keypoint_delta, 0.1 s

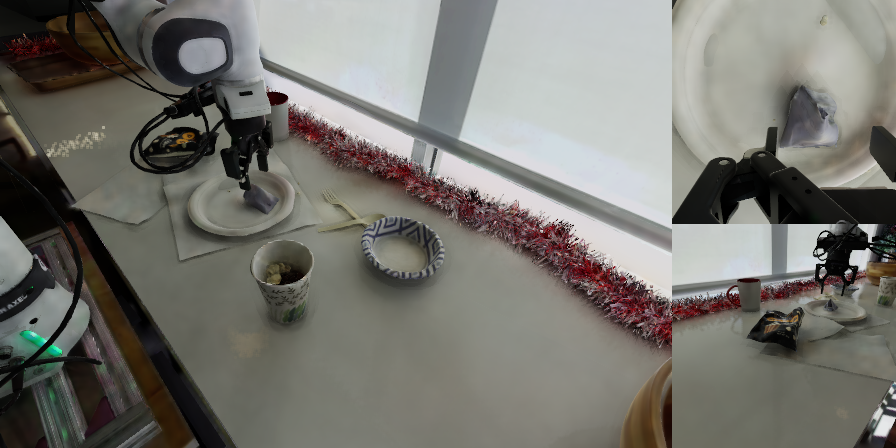R -159 425 603, 1 100 0, 36 -1 93, 70. Camera 494, 2 68 74, 100 -3 0

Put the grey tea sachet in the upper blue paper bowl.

R501538502497499503495501494
